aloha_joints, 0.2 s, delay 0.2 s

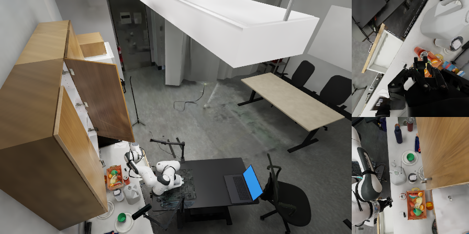R joints 89 72 -122 -148 71 91 -25, 415 -75 267, 26 12 -96, 58 77 26, 43. Camera -3 1060 2001, -6 -74 -67, -100 8 0
[1.561, 1.253, -2.127, -2.578, 1.242, 1.590, -0.438, 0.48]

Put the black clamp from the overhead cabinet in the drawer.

[1.559, 1.256, -2.034, -2.750, 1.350, 1.744, -0.857, 0.03]
